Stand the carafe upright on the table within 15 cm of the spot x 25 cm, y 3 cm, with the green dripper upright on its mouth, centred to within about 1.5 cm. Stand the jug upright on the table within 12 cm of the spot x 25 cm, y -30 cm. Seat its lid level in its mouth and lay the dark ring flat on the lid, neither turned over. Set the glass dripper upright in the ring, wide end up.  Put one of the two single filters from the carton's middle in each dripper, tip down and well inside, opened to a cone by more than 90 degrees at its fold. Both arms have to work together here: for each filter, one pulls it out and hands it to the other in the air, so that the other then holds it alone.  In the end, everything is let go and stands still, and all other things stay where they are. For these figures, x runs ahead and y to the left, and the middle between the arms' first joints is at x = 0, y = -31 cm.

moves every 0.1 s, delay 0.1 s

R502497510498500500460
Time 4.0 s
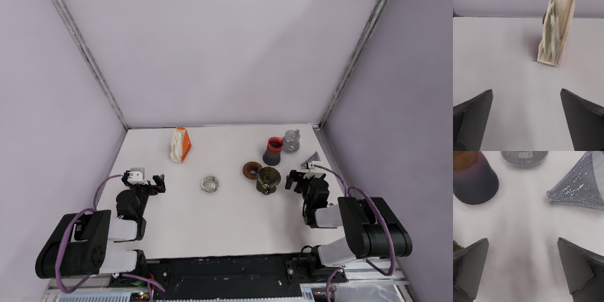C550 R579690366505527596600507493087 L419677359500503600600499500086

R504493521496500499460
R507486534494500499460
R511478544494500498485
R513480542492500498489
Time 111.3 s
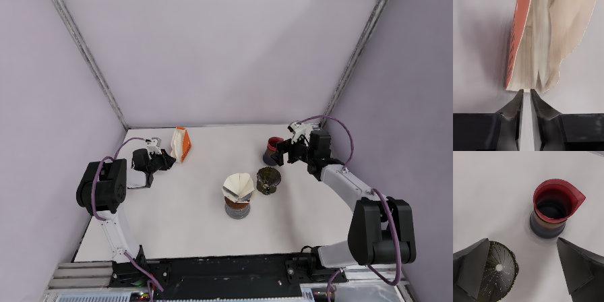C550 R555664381452542576586506551085 L431696395538533587591470472009

R511492516506495498500
R510491515506495498500
R509492514505496499500
R507493512505496499500
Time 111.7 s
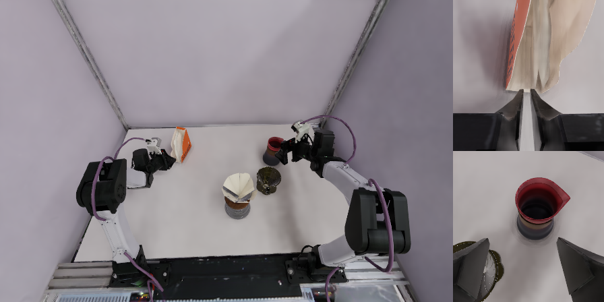C550 R560666385451542577585503552085 L431696395538533587591470472009

R506492510504496499500
R505492510504496499500
R505492510504496499500
R505493510503497500500
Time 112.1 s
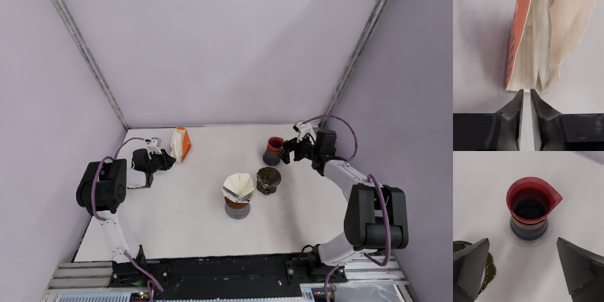C550 R562667387451541577585501553085 L431696395538533587591470472009

R504492508503497500500
R502491507503497500500
R500489506503497500500
R499489506503497500500
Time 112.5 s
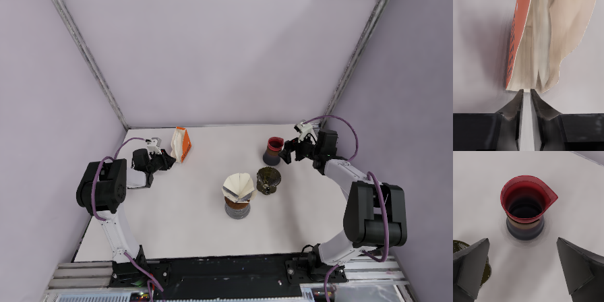C550 R563668387451541577584500554085 L431696395538533587591470472009

R499490506502498500500
R499490506502498501500
R499492504
R499497501
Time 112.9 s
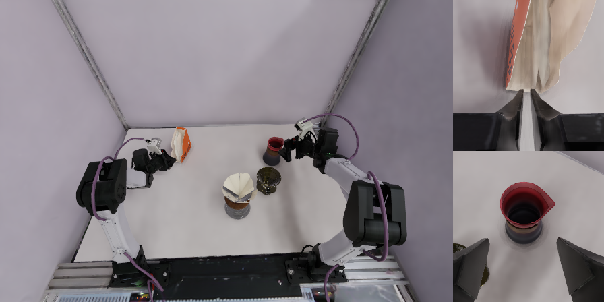C550 R563665389450539577584499555085 L431696395538533587591470472009

hold
R499502499
hold
L501499499
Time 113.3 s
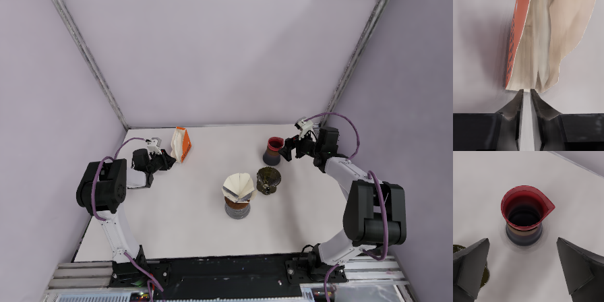C550 R563665389449539577583499556085 L432696395538533586591470472009

L503499499
L503499499
L502499499
hold
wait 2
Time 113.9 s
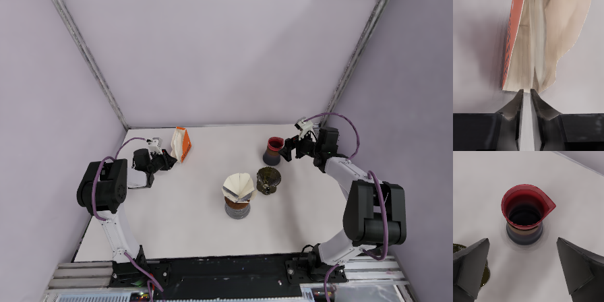C550 R563665389449539576583500556085 L433696395539533586591470471009

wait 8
R498510505 L500500502
R496520509 L502502504
R494533514 L504502506
R492542517 L505503508
R491536512 L505503509
R490533513 L503503509
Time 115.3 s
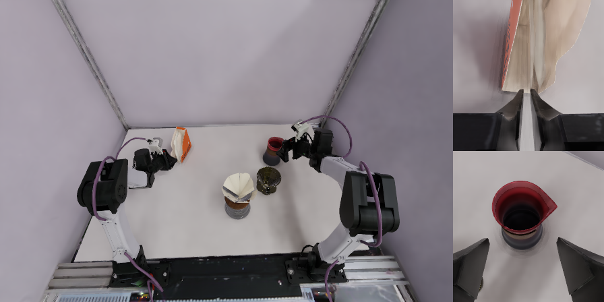C550 R562673393449540576583500556085 L433696395538533586591470471009

R490526514 L501503509
R491520514503502500500 L501503508
R490517514 L501503507
R491510514502502500500 L501503508
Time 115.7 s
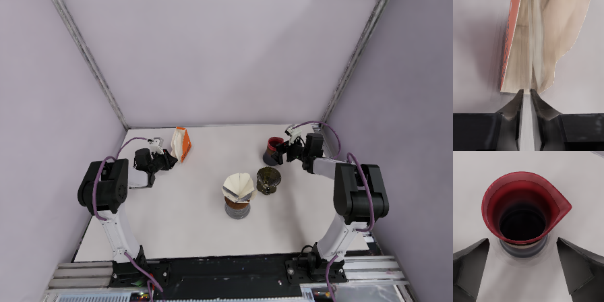C550 R559682397448541575583500556085 L433696396538533586591470471009

R492505515503502500500 L501503506
R494502514 L501502504
R495499513503501500500
R495499511 L501498501
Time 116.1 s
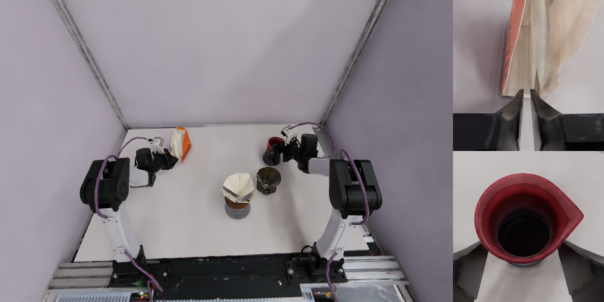C550 R556686400449541576583500556085 L434698397538534586591470472009

R495499511 L500497501
R494501510
R494502510
R495501509 L500498501
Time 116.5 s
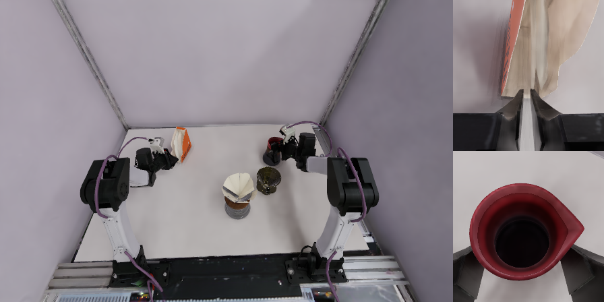C550 R555686402449540576583500556085 L434698397538533586591469472009

R496499507 L500498501
R498498505
R498497503
R498497503
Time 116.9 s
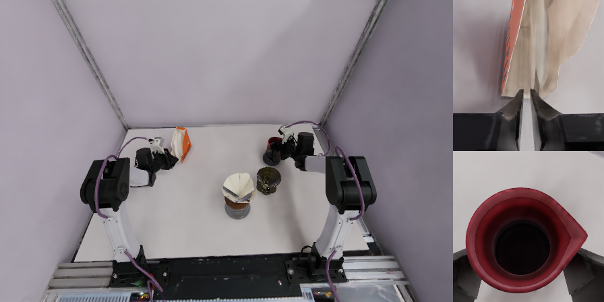C550 R555687403449541576583500556085 L434698397538533586591469472009

R498497503
R498498503
R499499502
hold
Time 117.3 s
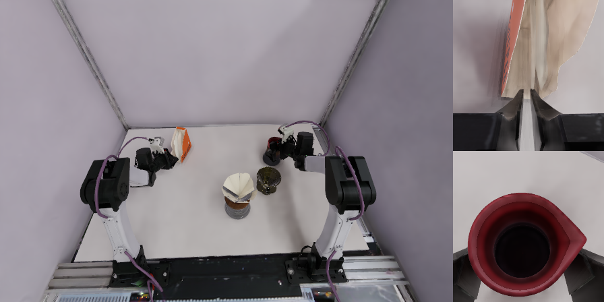C550 R554686404449539577583499556085 L434697397538533586591470472009

hold
hold
hold
R500502499500500500463 L500500500500500500490
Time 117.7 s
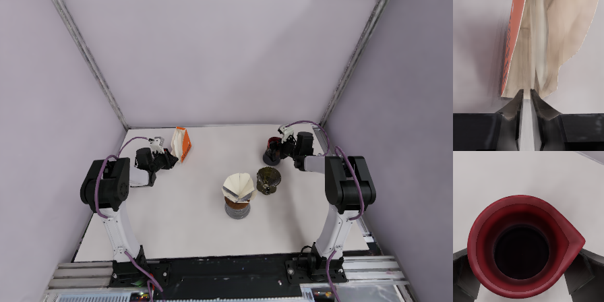C550 R554686404449539577583499555085 L434697397538533586591470472009

R500501499500500500463 L500500500500500500490
R500501499500500500472 L500500500500500500495
R500501498500500500478
R500501499500500500478
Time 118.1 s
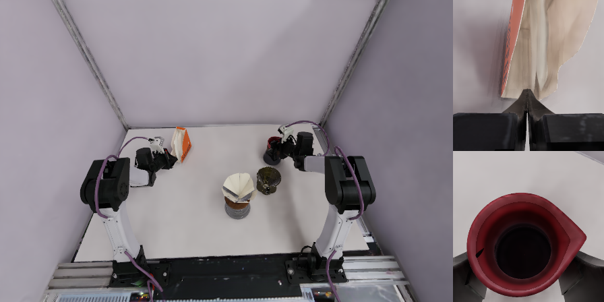C550 R554686405450539577584499555070 L434697397538533586591470471000

R500501498500500500478
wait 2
L496496494
L493491488
L489484482
L487478476
L483468473
L480464472
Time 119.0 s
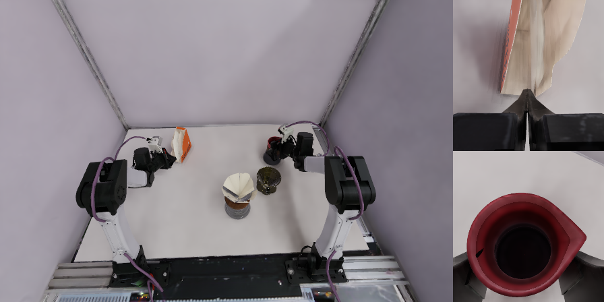C550 R554686405450538577584499555070 L432692395537531587591470472000

L485474474497502501500
L487477473496503501500
L489480471494503501500
L490487472493503501500
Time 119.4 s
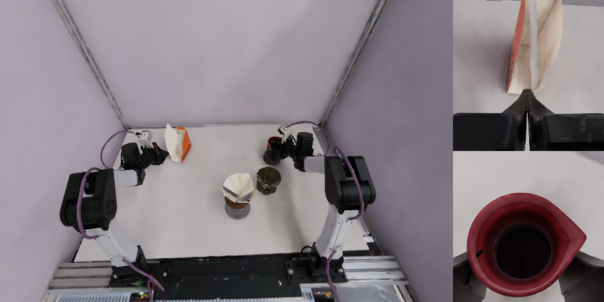C550 R554686405450538578584499555070 L427679392536528589592471472000

L491477476495505505500
L494471480497508508500
L496469483497510510500
L495461486500512513500
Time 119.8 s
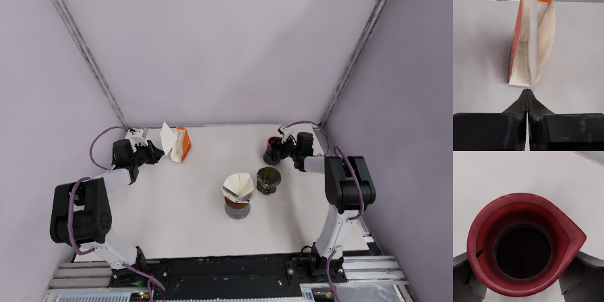C550 R554686405450538578584499555070 L425671388537532587592474471000

L494460486500513516500
L496472486498512514500
L493479486497512515500
L489484485497512515500
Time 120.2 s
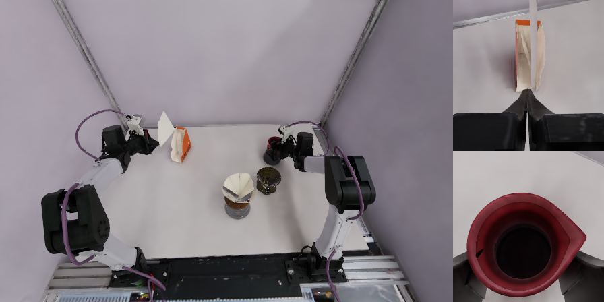C550 R554686405450538578584499555070 L423657388540533585592488462000

L483482486497513517500
L479477487499514518500
L478475488499516520500
L478480488497517520500
